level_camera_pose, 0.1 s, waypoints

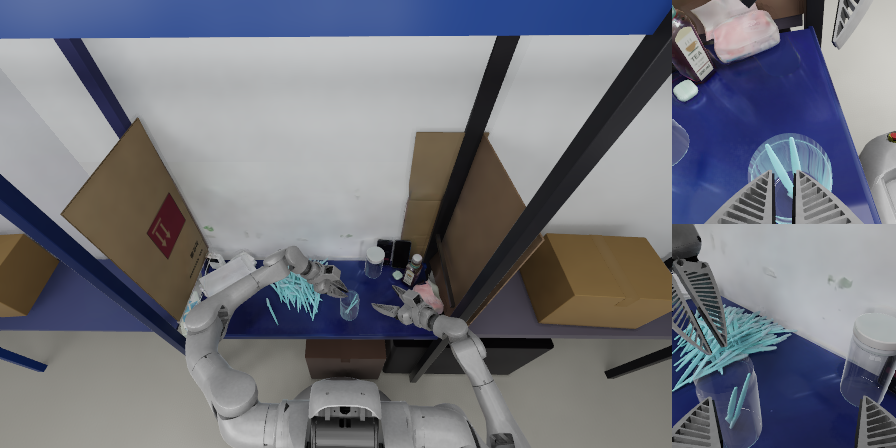R 183 1141 553, -56 53 64, 75 0 66, 107. L 24 1176 587, 60 80 -2, -15 9 -98, 14. Camera 1358, -1 77 63, 100 1 0
R546785388444553564575500566107 L506794397560580498485509402014

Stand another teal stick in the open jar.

R546785388444553563575500566108 L498795402548588501464520409015
